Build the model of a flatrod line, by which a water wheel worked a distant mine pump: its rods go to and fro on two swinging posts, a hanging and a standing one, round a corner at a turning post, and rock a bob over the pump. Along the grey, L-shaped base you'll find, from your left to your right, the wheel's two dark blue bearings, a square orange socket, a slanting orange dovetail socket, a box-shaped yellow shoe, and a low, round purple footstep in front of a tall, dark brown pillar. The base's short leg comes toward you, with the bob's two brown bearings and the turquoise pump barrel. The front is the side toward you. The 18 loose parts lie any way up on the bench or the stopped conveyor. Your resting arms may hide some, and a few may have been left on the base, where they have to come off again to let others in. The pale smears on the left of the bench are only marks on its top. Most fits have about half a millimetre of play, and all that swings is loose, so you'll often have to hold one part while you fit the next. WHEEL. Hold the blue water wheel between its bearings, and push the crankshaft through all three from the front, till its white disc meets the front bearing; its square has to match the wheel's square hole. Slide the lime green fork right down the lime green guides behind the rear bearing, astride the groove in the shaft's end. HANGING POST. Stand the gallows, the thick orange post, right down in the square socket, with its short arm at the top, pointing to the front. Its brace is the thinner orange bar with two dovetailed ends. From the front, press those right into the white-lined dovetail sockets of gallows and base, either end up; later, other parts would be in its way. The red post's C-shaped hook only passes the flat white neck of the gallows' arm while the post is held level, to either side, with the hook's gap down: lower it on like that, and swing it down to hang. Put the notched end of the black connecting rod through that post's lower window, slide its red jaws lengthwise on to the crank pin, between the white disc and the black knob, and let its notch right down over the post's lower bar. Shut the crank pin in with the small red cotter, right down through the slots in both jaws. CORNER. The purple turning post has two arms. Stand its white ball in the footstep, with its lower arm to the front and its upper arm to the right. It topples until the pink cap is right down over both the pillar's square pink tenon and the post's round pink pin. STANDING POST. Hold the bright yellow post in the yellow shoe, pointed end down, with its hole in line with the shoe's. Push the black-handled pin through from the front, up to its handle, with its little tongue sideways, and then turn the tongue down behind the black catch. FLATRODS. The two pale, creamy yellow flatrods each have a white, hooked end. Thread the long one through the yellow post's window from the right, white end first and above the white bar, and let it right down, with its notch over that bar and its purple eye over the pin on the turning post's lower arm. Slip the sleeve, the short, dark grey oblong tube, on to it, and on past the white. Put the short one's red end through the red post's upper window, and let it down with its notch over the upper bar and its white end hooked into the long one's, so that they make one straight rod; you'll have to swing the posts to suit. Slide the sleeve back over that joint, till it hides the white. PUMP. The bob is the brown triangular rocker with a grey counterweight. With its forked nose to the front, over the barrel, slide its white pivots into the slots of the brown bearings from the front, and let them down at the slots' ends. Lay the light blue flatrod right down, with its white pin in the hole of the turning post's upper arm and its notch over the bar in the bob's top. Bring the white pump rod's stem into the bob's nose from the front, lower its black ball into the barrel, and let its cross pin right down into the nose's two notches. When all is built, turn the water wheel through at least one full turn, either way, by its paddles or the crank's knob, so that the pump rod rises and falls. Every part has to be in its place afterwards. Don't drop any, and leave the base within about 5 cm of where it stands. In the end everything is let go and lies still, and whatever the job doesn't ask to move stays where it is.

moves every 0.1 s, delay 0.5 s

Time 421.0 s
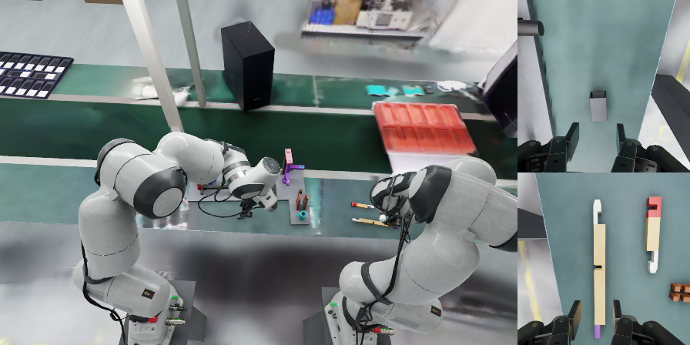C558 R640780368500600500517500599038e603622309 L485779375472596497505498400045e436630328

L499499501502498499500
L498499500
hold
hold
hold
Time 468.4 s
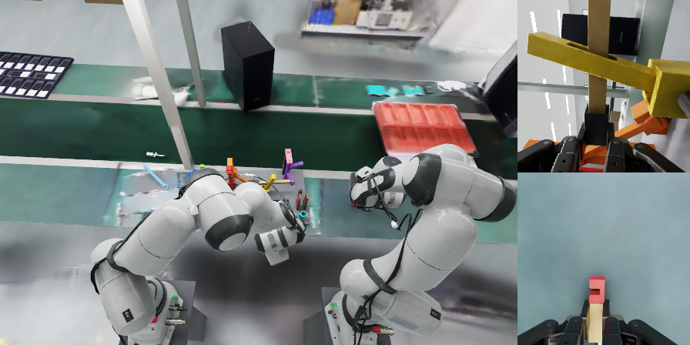C558 R620794390499600500516500599016e609633326 L495767405469498595503600503024e474658323

L514500500
L510500500
L506500500
L504500500
L502500500
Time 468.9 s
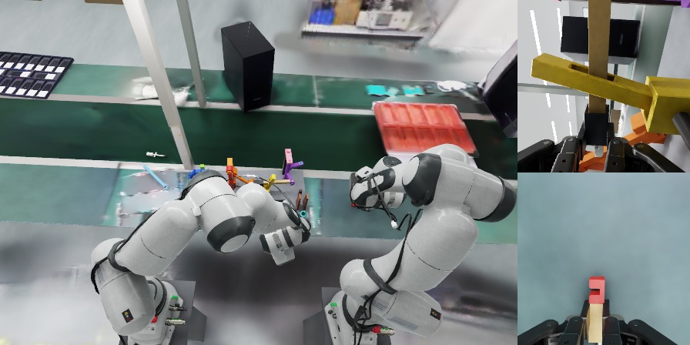C558 R620794390499600500516500599016e609633326 L499767405468498595503600503024e475660323

hold
hold
hold
L501500500501500500514
L501500500501500500509
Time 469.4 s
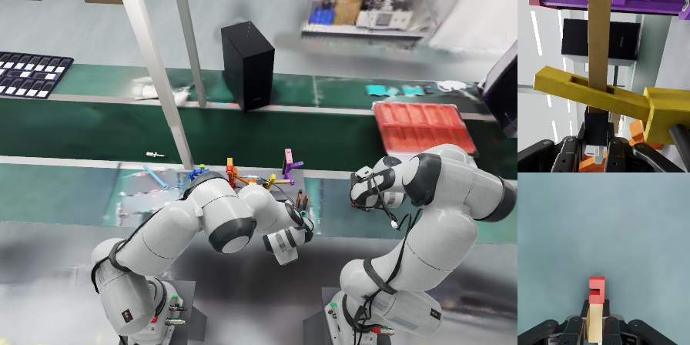C558 R620794390499600500516500599016e609633326 L503767405468498595503600503024e476661323

L501500500501500500509
hold
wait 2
L498500501
L498500501
hold
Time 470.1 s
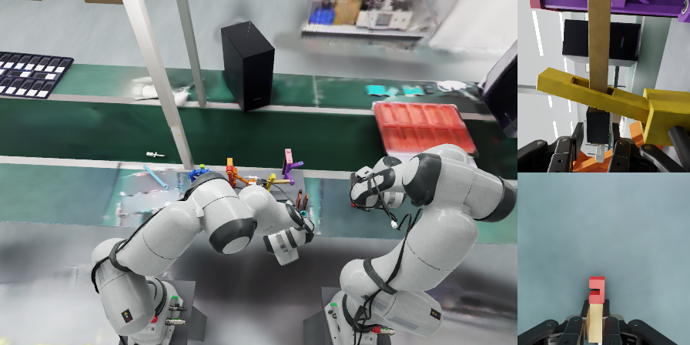C558 R620794390499600500516500599016e609633326 L503767405468497595503600504034e476661323

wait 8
L500500499
hold
L500499499
L501499496
L502499493
L504499487
L506499482
L510496472
L512493465
L510482465499498501500
L507473469498496502500
L496458479491485505500
